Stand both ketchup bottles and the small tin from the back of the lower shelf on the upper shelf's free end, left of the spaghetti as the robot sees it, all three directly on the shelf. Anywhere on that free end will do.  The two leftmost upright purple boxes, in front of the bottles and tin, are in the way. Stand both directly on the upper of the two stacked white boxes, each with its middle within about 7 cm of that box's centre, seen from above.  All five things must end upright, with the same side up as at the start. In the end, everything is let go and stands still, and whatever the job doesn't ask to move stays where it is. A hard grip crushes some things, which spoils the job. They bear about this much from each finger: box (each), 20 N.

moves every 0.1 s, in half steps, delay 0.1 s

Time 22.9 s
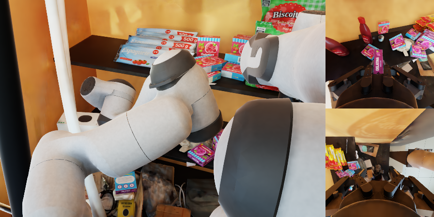C533 R574627400501600499464500407085e533541289 L466685511536578552582500443024e511586395

L455458500500464500500
L455458500500466500500
L456454503498466500500
L457452507498464500500
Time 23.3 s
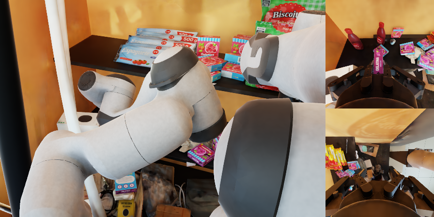C533 R574627400501600499464500407085e533541289 L454674512519577561595500470024e511582390

L461452510498464502500
L462456512498466502500
L462464512498466500500e492484502
L458468515498464500500e490486508
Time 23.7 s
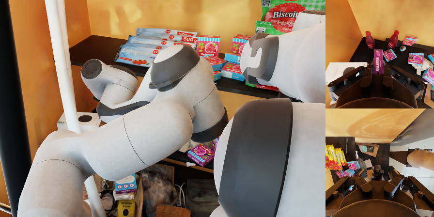C533 R574627400501600499464500407085e533541289 L447665514504577563600500494024e511581388

L459478517498464500500
L459484519498466500500
L455494518498466500500
L453496518498464502500
